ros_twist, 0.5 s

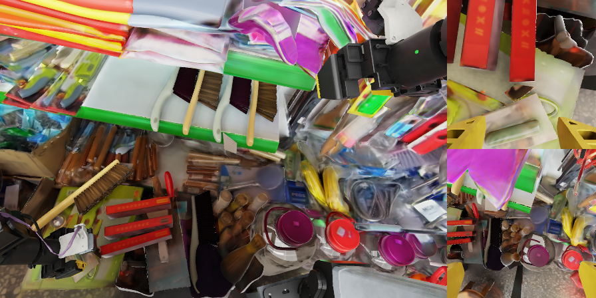R 270 -275 311, 48 1 -88, -2 -100 -3, 93. L 224 284 -206, 3 -45 -89, -99 -11 3, 55. Camera 49 16 537, 51 -23 -83, -22 -97 13

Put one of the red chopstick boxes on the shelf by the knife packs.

right_twist: {linear: {x: 0.000, y: 0.000, z: 0.000}, angular: {x: 0.00, y: 0.00, z: 0.00}}
right_gripper: {position: 0.093}
left_twist: {linear: {x: -0.017, y: -0.018, z: 0.001}, angular: {x: 0.06, y: 0.03, z: -0.08}}
left_gripper: {position: 0.056}
